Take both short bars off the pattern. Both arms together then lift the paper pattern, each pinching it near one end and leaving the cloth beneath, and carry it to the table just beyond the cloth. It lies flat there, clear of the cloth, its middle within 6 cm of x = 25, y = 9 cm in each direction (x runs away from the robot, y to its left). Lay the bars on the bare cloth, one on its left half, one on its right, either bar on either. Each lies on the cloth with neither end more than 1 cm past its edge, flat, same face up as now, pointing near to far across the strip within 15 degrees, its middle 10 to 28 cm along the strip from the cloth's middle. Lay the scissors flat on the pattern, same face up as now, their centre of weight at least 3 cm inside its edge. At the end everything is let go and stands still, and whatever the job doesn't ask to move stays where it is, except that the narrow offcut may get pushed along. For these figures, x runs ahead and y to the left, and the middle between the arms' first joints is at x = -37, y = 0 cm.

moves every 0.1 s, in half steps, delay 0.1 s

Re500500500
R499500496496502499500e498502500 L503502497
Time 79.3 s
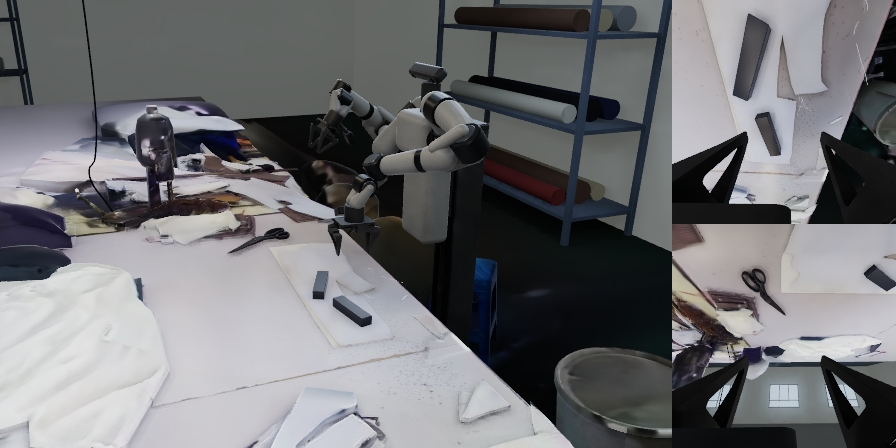C520 R484624765446582481533500406089e550620831 L514675659497600498594503534089e584587628

R496500493493502496500e496502499 L503502497
R493498489488504491500e492502500
R490496486483506490500e489502498
R488492482479508489500e487504499
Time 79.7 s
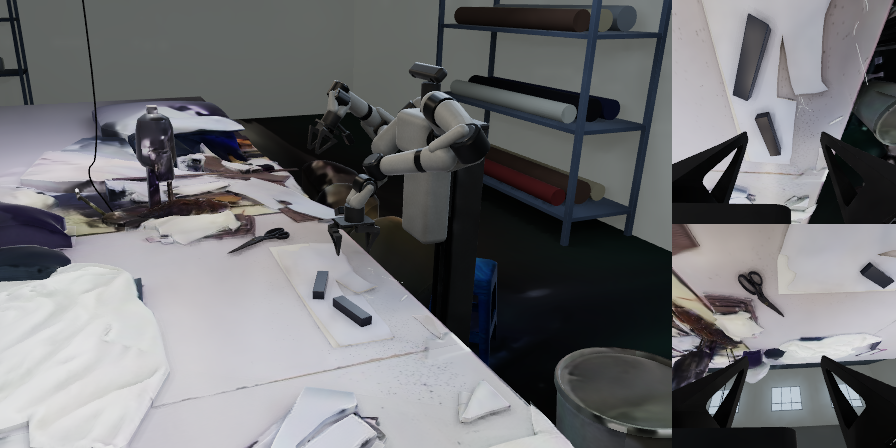C520 R482625764449583479531495405089e549621831 L514675659497600498594503534089e584587628

R483490481476508487500e485504499
R478488478474510484500e483504498
R476488477471512482500e481506496
R473484473469512481500e481506496
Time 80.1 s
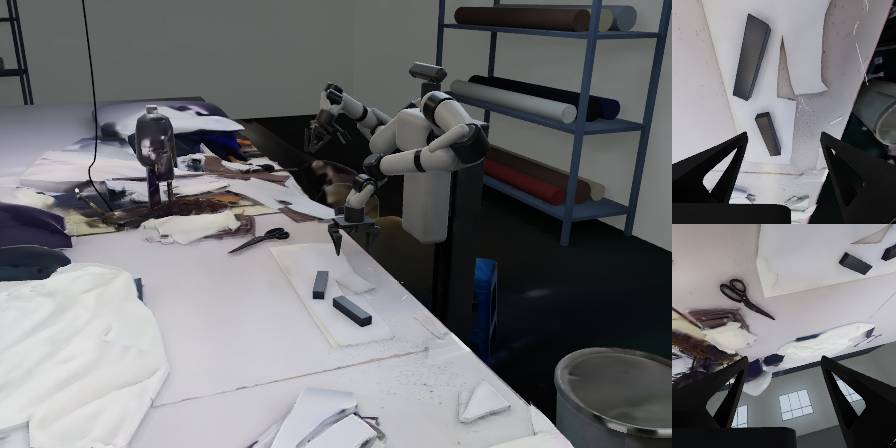C520 R479624759457585468523476406089e546621831 L514675659497600498594503534089e584587628

R471480472467514481500e479506497
R466478471464516480500e476506495
R464478469464516478500e476506493
R460478468463516474500e471504492
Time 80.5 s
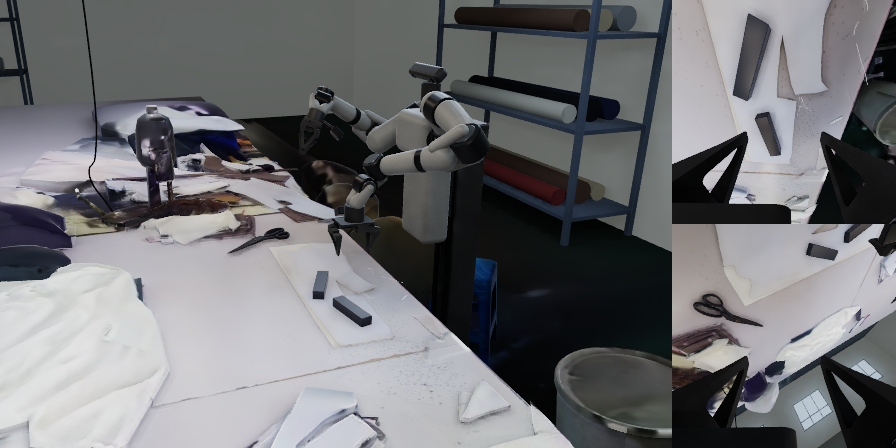C520 R473622753467582453508453412089e542622830 L514675659497600498594503534089e584587628

R457476465463516474500e470504493
R456474463463518474500e469504491
R454474462463518472500e469502489
R453476460464518469500e467500489
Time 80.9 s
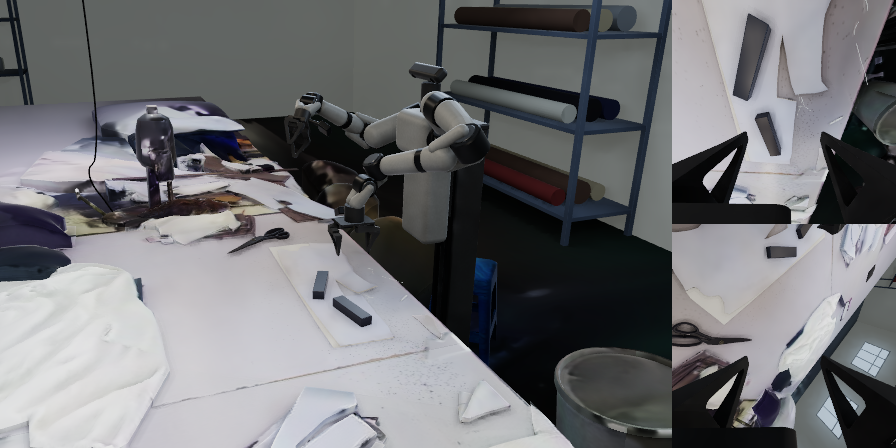C520 R465620746477574436486433427089e536623829 L514675659497600498594503534089e584587628

R453480458466518469500e466500487
R454482453468518469500e466498485
R454488453470518468500e465496484
R457494450474518467500e465494484
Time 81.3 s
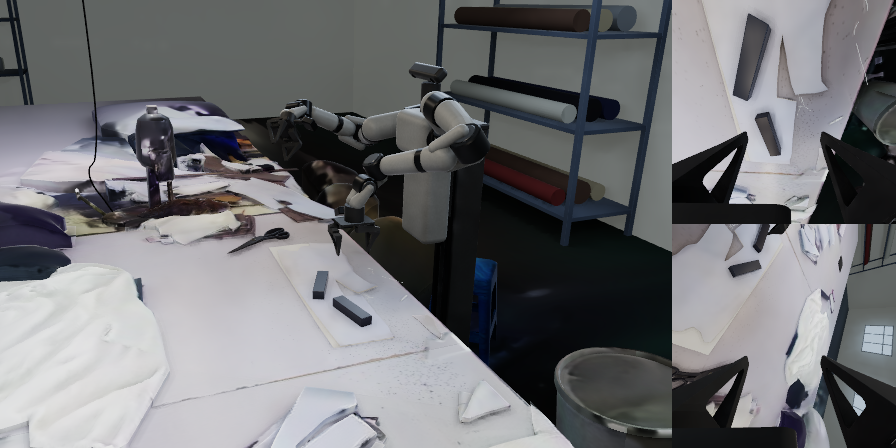C520 R456619737485562423459425447089e529623826 L514675659497600498594503534089e584587628

R461500450478518466500e465492482
R467506446482518467500e465490482
R471512445486518466500e464488480
R478522443492518467500e466486477
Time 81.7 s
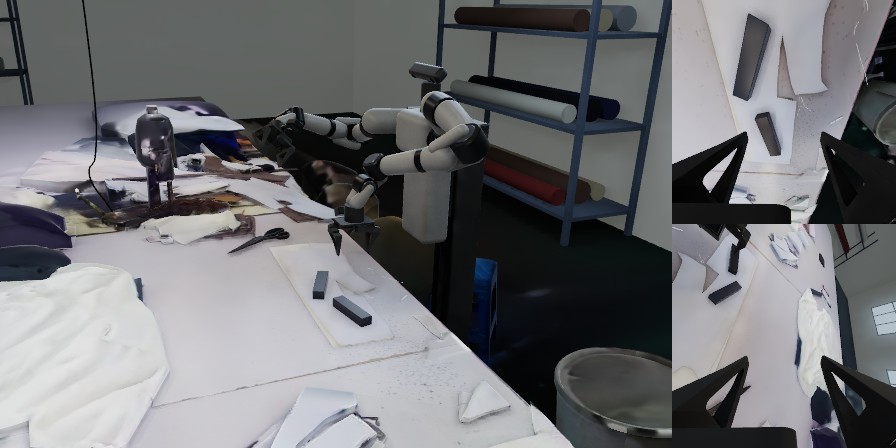C520 R450622726491555417435434464089e522621822 L514675659497600498594503534089e584587628

R485528444497518468500e466482477
R495534444499516469500e468480477
R502540446503514470500e470478476
R511546450508514473500e472478476
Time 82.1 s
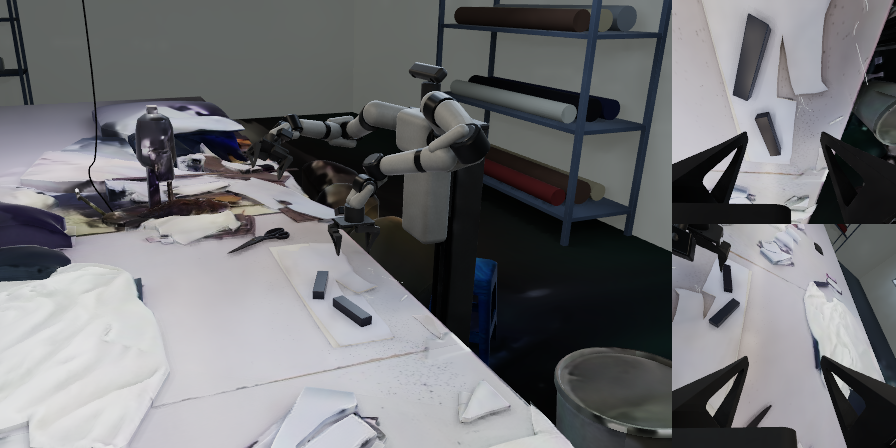C520 R449632714495556417416452473089e516618818 L514675659497600498594503534089e584587628

R517550457512514474500e474476477
R524554463517512477500e476476477
R530558472520512479500e478474476
R534558480523510482500e480474478
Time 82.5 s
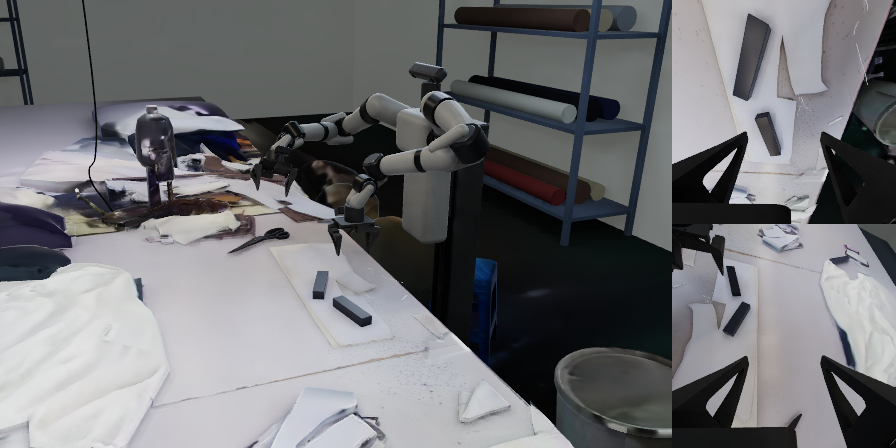C520 R454646706500566425407473477089e511614814 L514675659497600498594503534089e584587628

R537560489525510486500e483474479
R538558497526508490500e485474481
R538556505527508492500e488474482
R534554515527508494500e488474482
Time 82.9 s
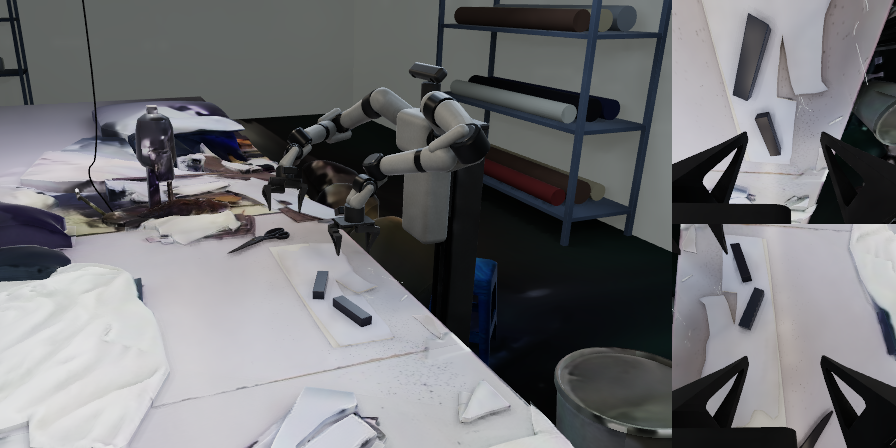C520 R464660705504579438403488479089e508609810 L514675659497600498594503534089e584587628

R534548521528506496500e490474484
R533544527528504497500e492476485
R530540530527504500500e493478487
R524536531525504500500e495480489
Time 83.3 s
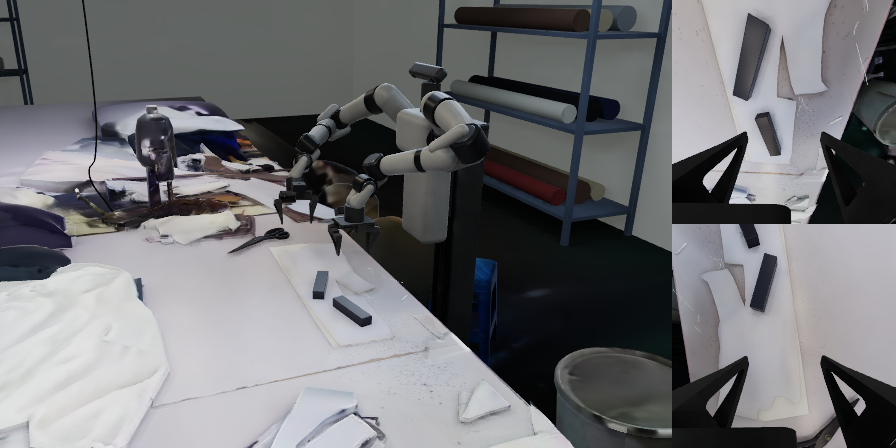C520 R472672710506589455402497481089e506605807 L514675659497600498594503534089e584587628

R521530530521504501500e495482489
R515522529519502502500e496484491
R515518527516502500500e498486492
R509514522513502501500e499488494
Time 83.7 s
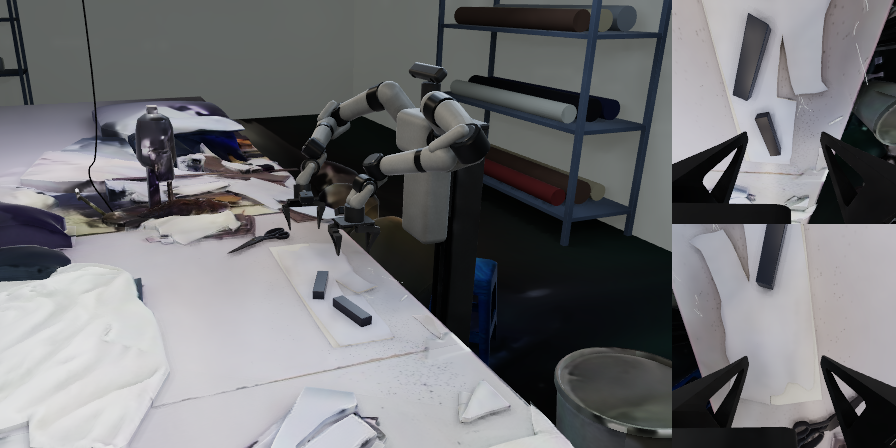C520 R477678717506595469402500482089e505601805 L514675659497600498594503534089e584587628

R506510515509502502500e499492494
R502504508e499496496
Re500498498
hold
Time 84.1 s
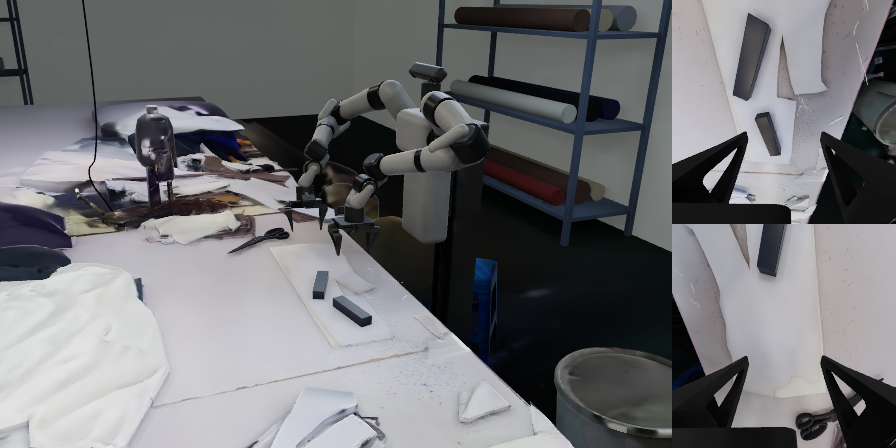C520 R479680720505597474402500483089e505600805 L514675659497600498594503534089e584587628

hold
hold
hold
L498510482500496500500
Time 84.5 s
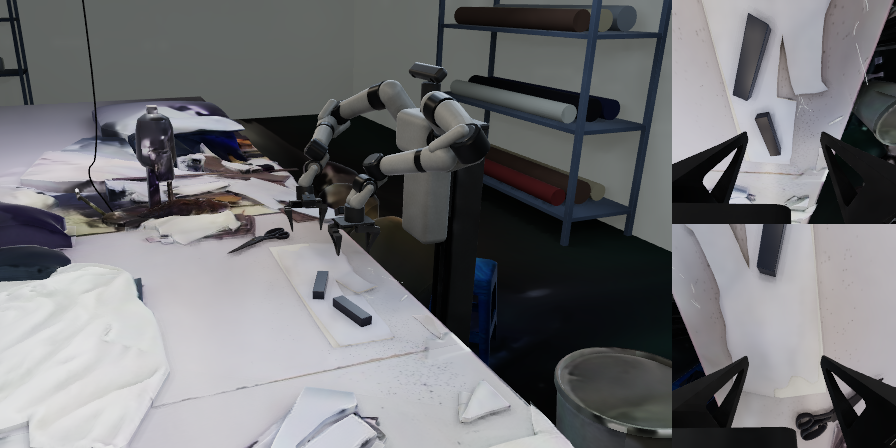C520 R479680720505597474401500483089e505600805 L514675659497600498594503534089e585587628

L498520466502492500500
L499530443502488500488
L503536434501486498488
L502534438500486498495e502498501
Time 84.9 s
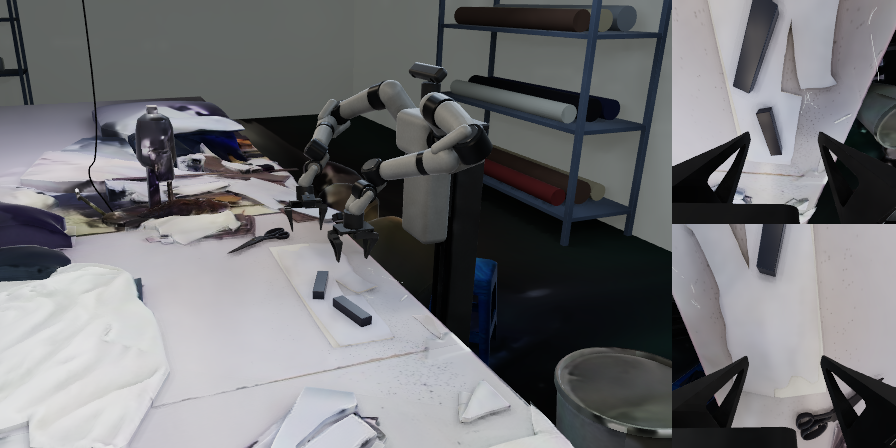C520 R479680720505597474401500483089e505600805 L513678652497600499592503539080e586588627

L500534440500488498493e498500500
L498534439502488500493
L491530445502490501500
L501538452502490500494
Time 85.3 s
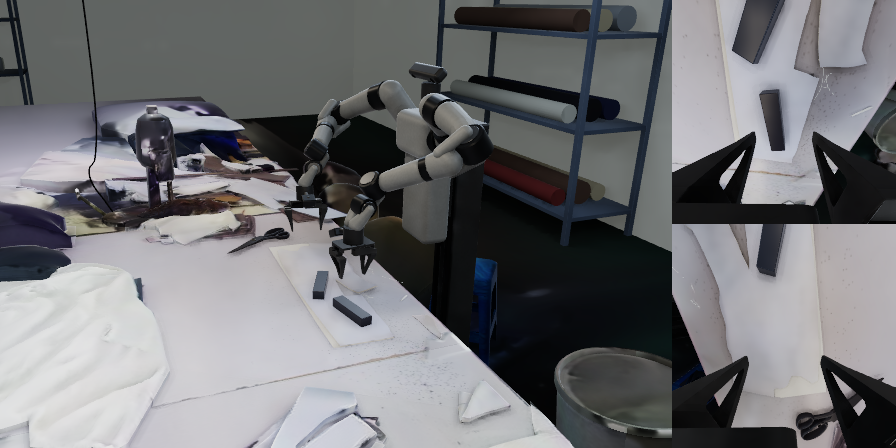C520 R479680720505597474401500483089e505600805 L513684639498600499588502547069e586588627

L502538465501492498494
L499534471500492500500
L496528482
L495524489502498500500
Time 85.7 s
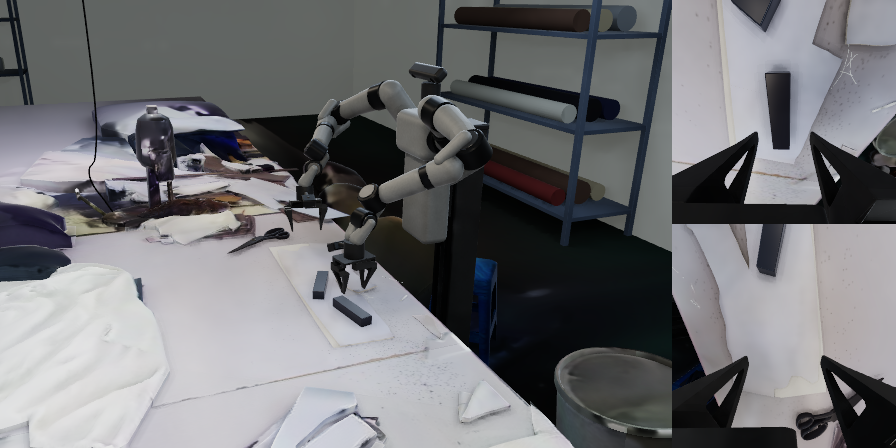C520 R479680720505597474401500483089e505600805 L513691631499600498585502552063e586591627

L496514491
L495512497
L496516501
L498518500
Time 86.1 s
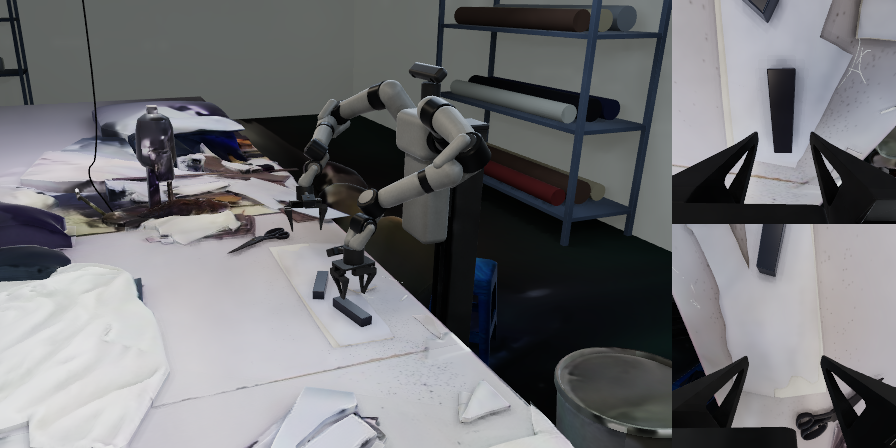C520 R479680720505597474401500483089e505600805 L513694629500600499585501553063e585593626

L496514501500498502500
L494512499
L496514499
L498514499
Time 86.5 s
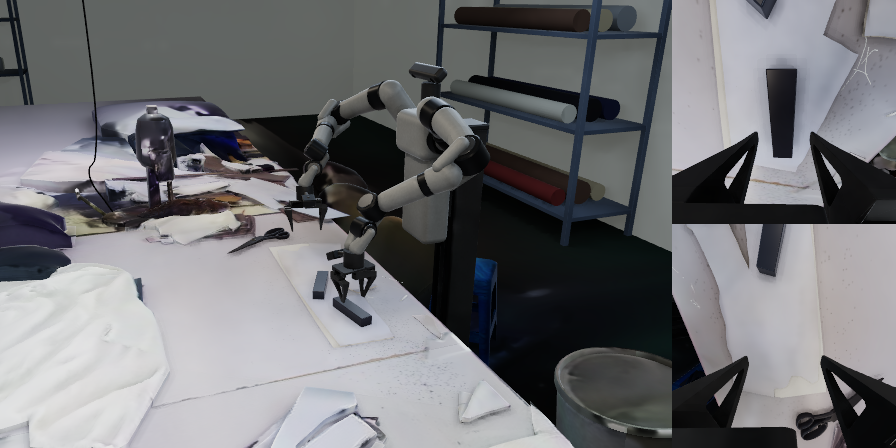C520 R479680720505597474401500483089e505600805 L513696629499600499585501553063e584595626

L496508499
L494504501
L494502501
L494502501
L496502501
L496502501
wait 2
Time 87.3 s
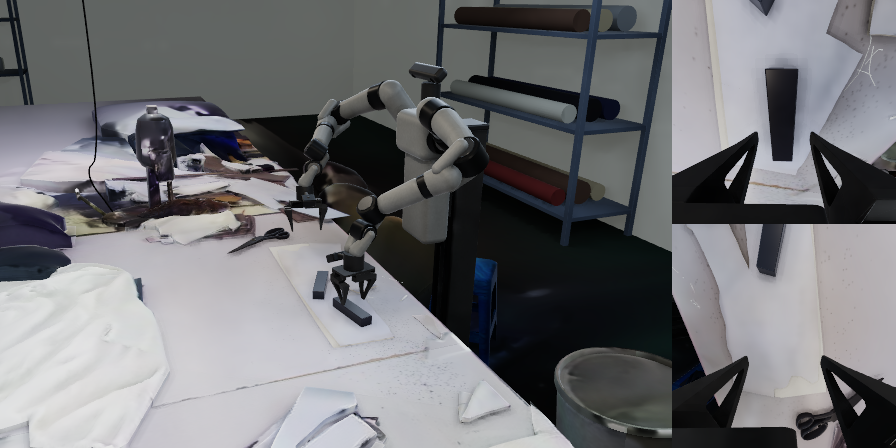C520 R479680720505597474401500483089e505600805 L513697629499600500584501554063e584596626

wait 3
L498518500
L496534499
L499540502
L501534504
L499518502500502500460
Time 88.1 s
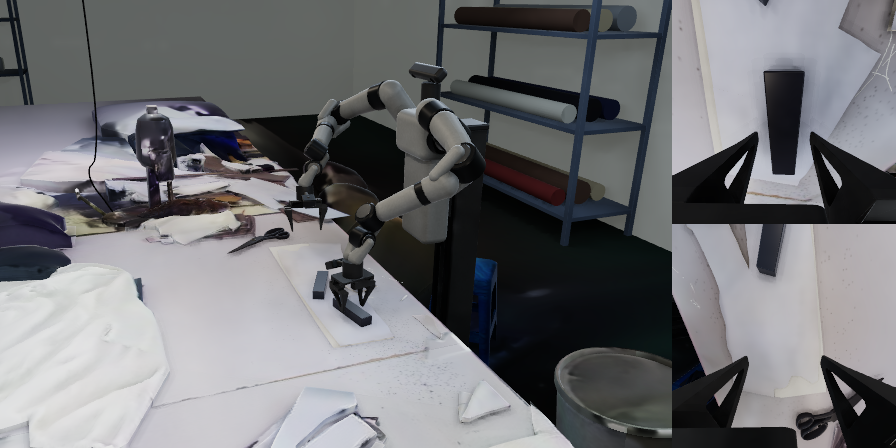C520 R479680720505597474401500483089e505600805 L513703629499600500584501554063e582600626

L500506500500502500460
L498498499500500500460
L500498500500500500466
L500498498500500500466
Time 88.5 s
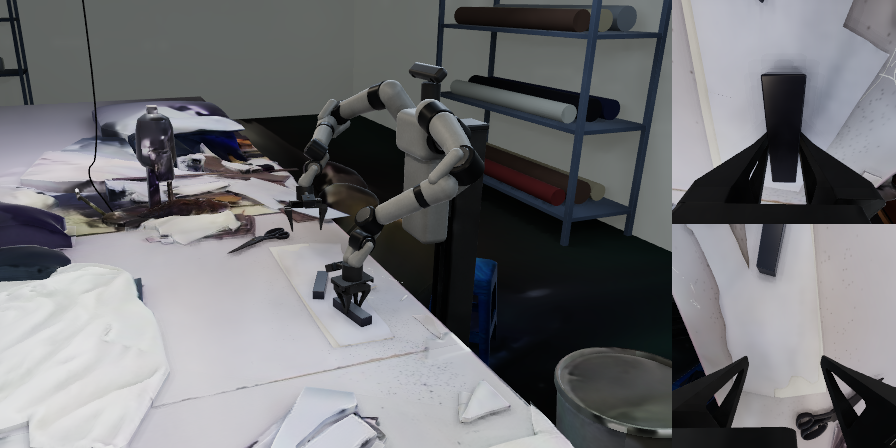C520 R479680720505597474401500483089e505600805 L512705629499600500585501553035e582601626

L500498498500500500466
L500474500
L500450500
L499434496
L485422489
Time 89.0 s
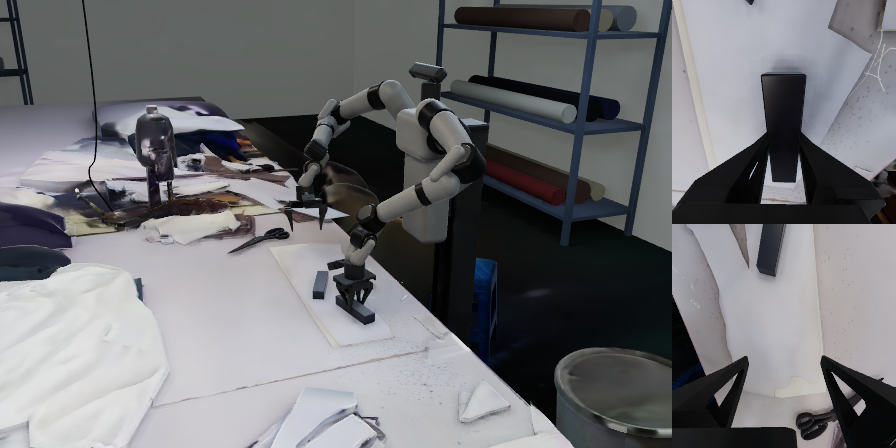C520 R479680720505597474401500483089e505600805 L515703631502600502584498553035e583599626

L478442485495500505490
L483466490
L490482494
L488484495
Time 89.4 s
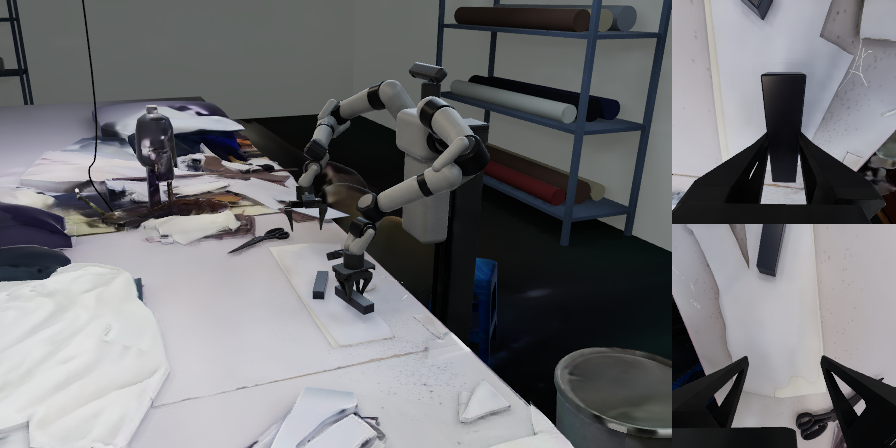C520 R479680720505597474401500483089e505600805 L514696630501600501585499553035e584595626

L488484495
L488484495
L488484495
L491488496
L493492497
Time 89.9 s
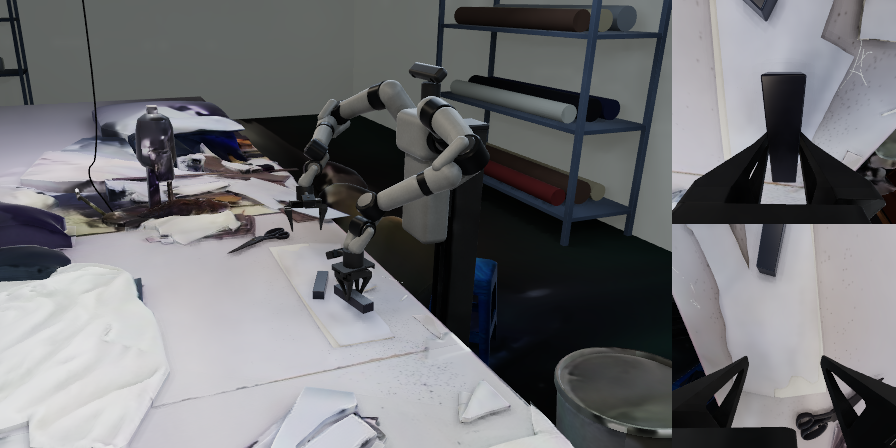C520 R479680720505597474401500483089e505600805 L513695630500600501584499554035e584594626

L498496499
hold
hold
R507506476500502500500 L522500507498508500490
R511510452500506500500 L545502518498516500490
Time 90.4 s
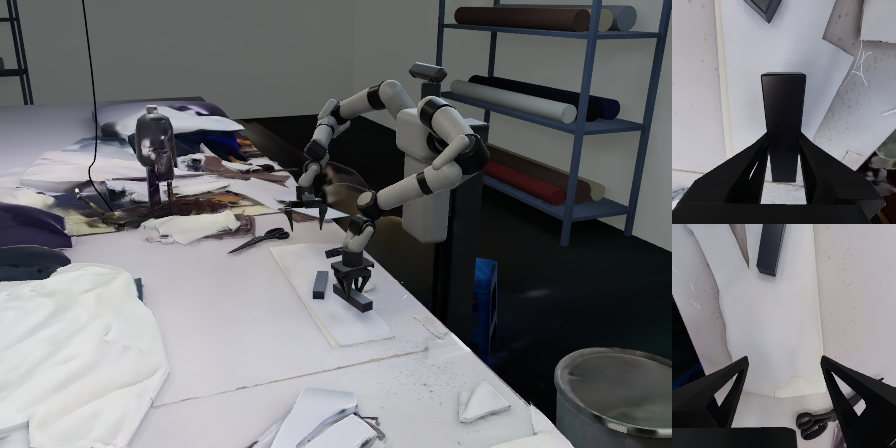C520 R478680720504597475401500484089e505601804 L513694630500600500585500553035e585593626

R520512427496508499491 L566506526500522500490
R520514421494508499491 L571508524502524500490
R523516423496508499500 L569504523500524500490
R518512446496506499500 L546502512498514500490
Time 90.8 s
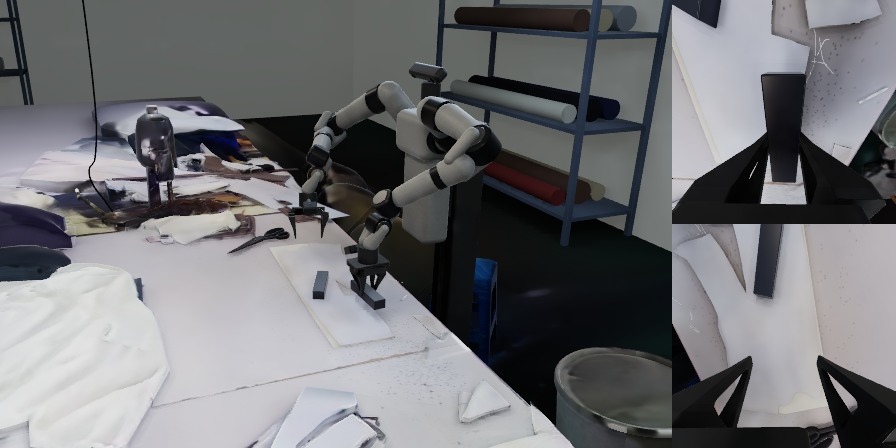C520 R481683707502596474401499490080e501610795 L525694635500600501592500540035e592588627

R516510445496506499495 L547504516500514500490
R515512441496508499495 L553506523499522502490
R523514423493508497500 L571510532502524500490
R520510444495506497500 L555512524503516497490
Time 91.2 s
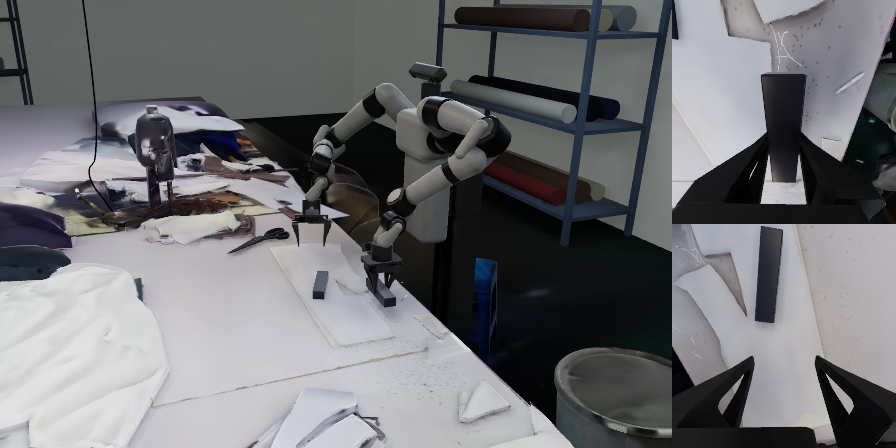C520 R484685696500596471400498495075e500620786 L535694638499600499596501527035e597583629

R516510447498506499494e499524453 L529526510500508500490
R514512439498508499494e501526442 L516544507500506502490
R517512424496508499500 L528560514501506498490
R522506444493506497500 L529550518503504495490
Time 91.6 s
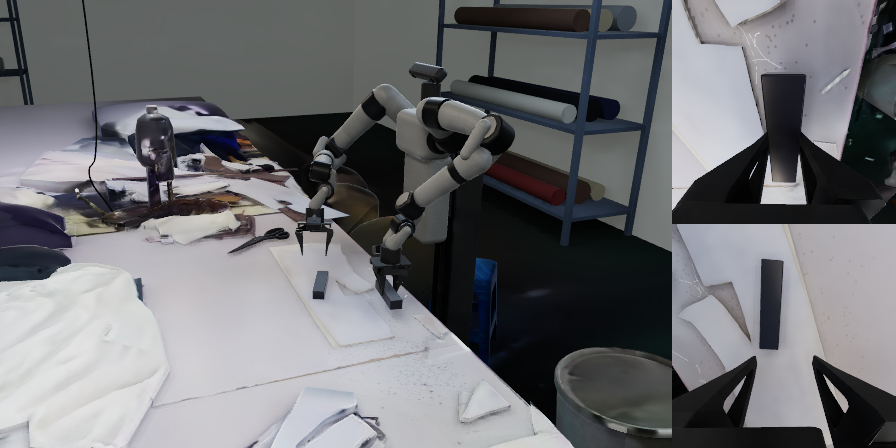C520 R486688685498595470400499500069e500627775 L539698639498600499598503521035e599583630

R518514453496506499495 L520536514
R509518453498508500495e508516457 L506526507
R514518447496506499500e508512455 L507526503
R514510454496504499500 L509524504
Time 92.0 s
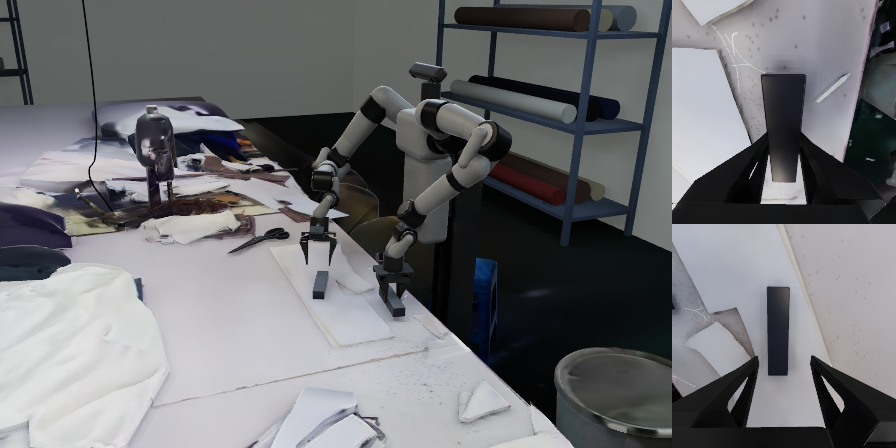C520 R489692675498595469400499505064e502633766 L541704641499600500598501520035e598586629

R508510463 L507520503
R506508480 L507514504
R500510490498502500500 L507510503502500500522
R500514492 L507510504502500500522
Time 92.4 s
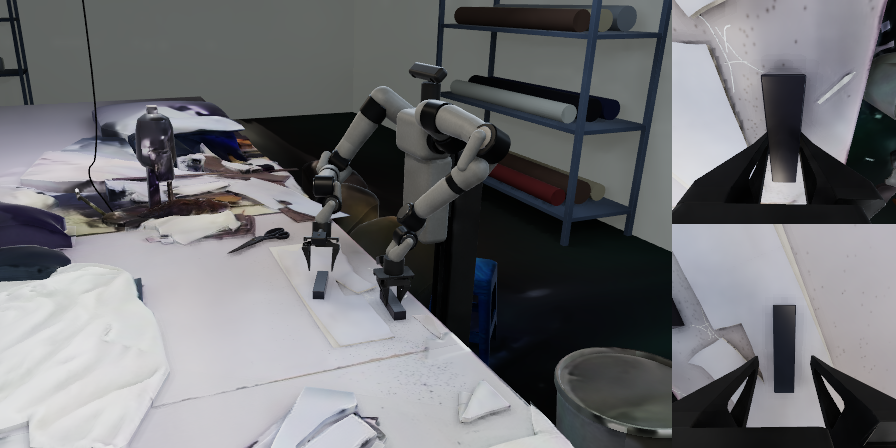C520 R491693670498595468400500507064e503634761 L541705640499600499598501520035e597588628

R501518494 L507510504502500500520
R501514494 L519516512
R501512494 L517512510
R503512493 L515510511
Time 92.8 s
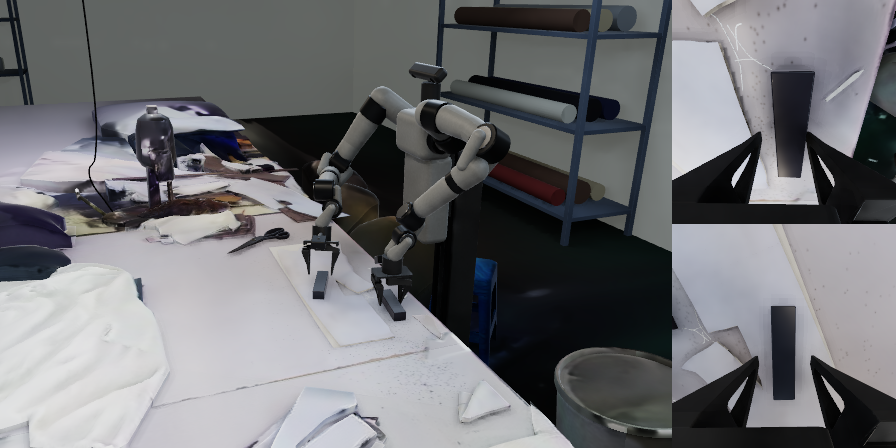C520 R490696669497595468400499508064e504635760 L540705640497600499598503520055e597587628

R503512493 L508506506
R503512495e498496500 L505504503
R503506495
hold
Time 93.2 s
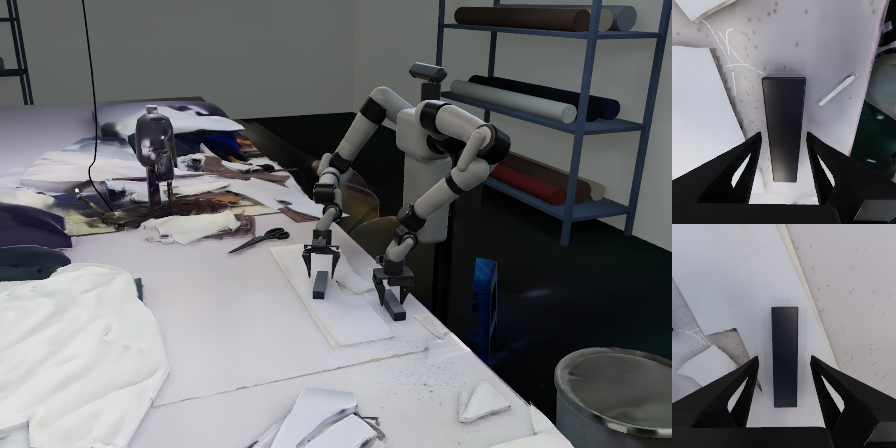C520 R491699669498595468400500507064e504635760 L541706641498600500598502520055e597588628

R497498497
R497498497
R497498497
hold
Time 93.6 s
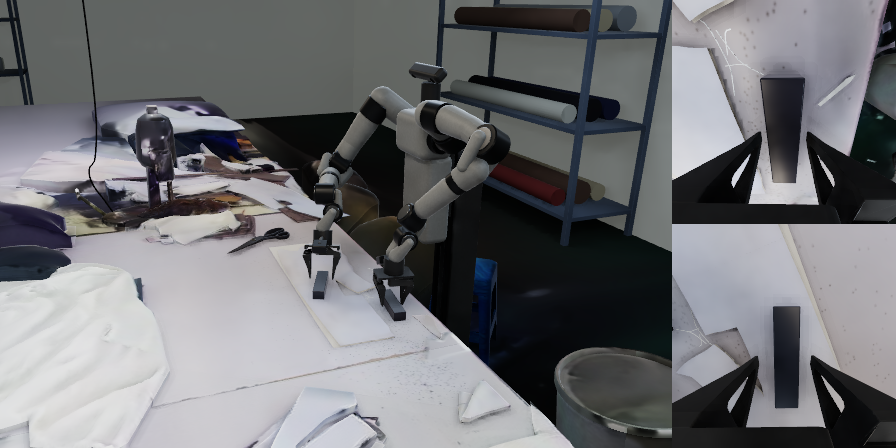C520 R491699668497595467400500507064e504635759 L541706641498600500598502520055e597588628

hold
R499512502
R495526505
R496532507
R501532506
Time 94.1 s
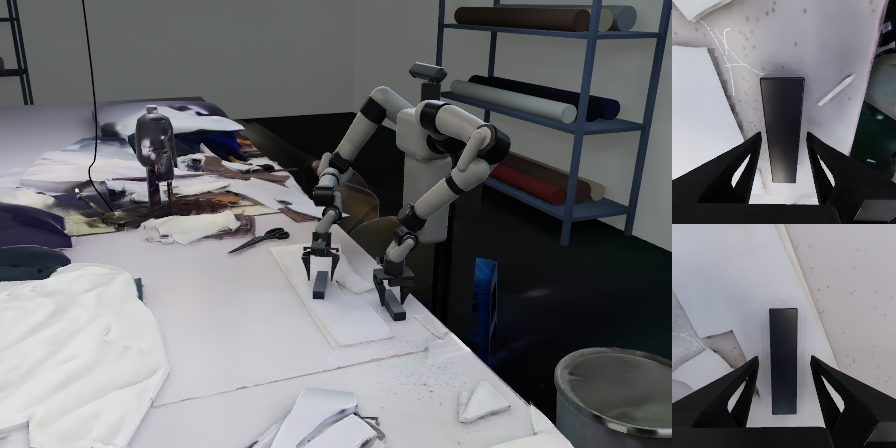C520 R490701668497594466400499508064e504635759 L541706641498600500598502520055e597588628

R502518501500500498460
R505510503500500498460
R504504501500500498460
R502502500500500500467
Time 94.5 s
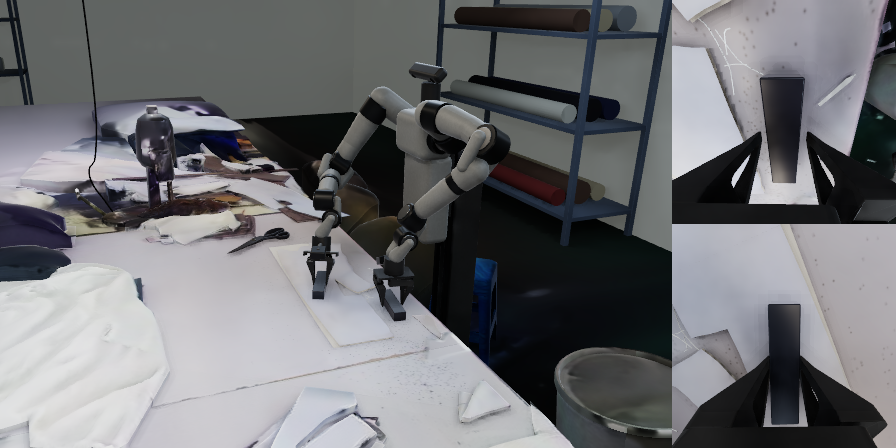C520 R490704668497594466400500508034e504636759 L541706641498600500598502520055e597588628

R502502501500500500466
R500502502500500500466
R502478501
R500454502
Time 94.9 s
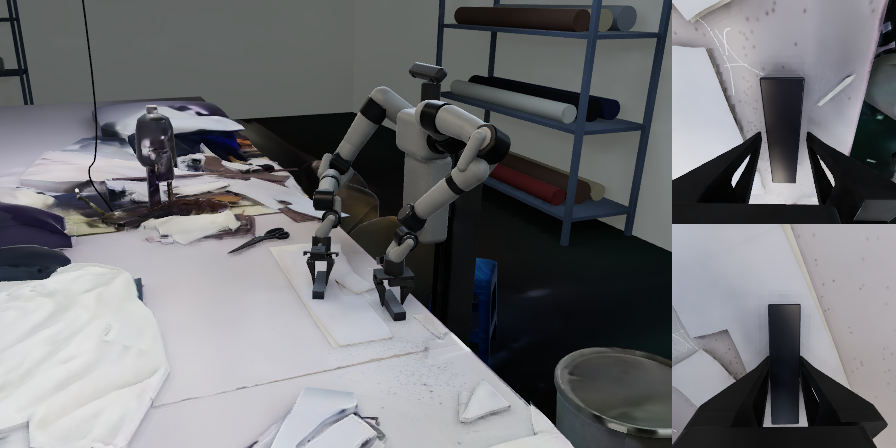C520 R491704668497594466400500508034e504636760 L541706641498600500598502520055e597588628

R502438500
R490426486495500503490
R490436476491498504490
R493458477493498504490
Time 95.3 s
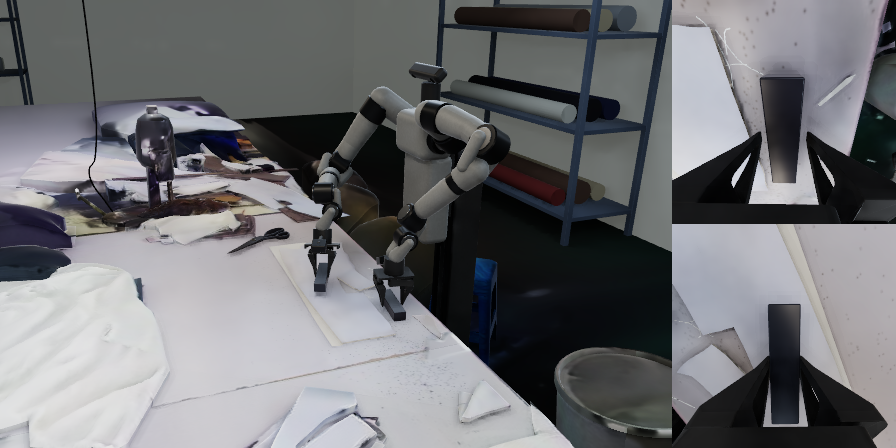C520 R492698672499595470400502509034e504635761 L541706641498600500598502520055e597588628

R494476485
R496478484
R496478484495500503490
R496478484495500503490
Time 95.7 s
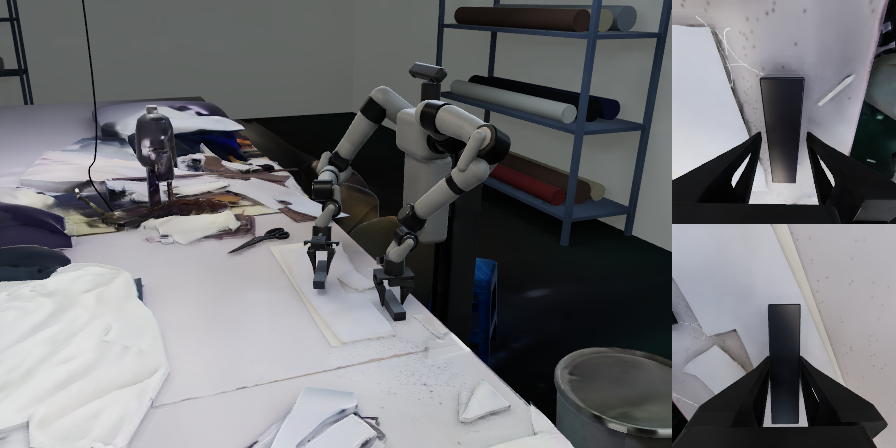C520 R491697671498595469400501508034e503635761 L541706641498600500598502520055e597588628

R496478484
R499484488
R501490494
R498496499
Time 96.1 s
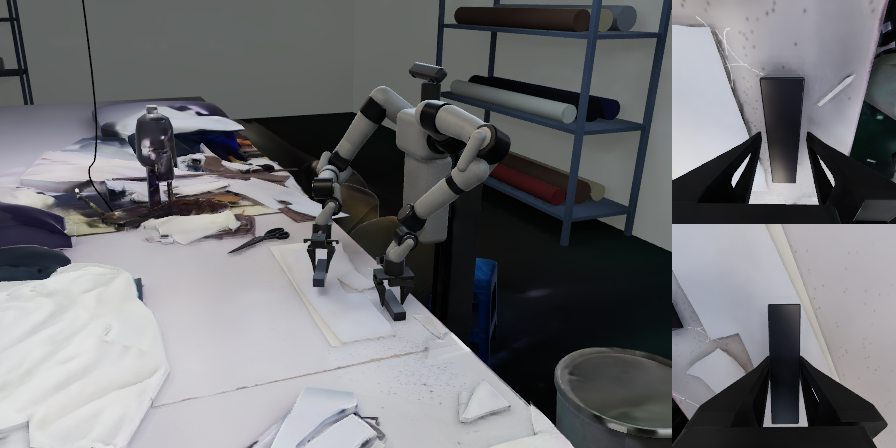C520 R491694670498595467400500508034e503635761 L541706641498600500598502520055e597588628

hold
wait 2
R508500519500496500490
R519500539500492500490
R530506559502490500490
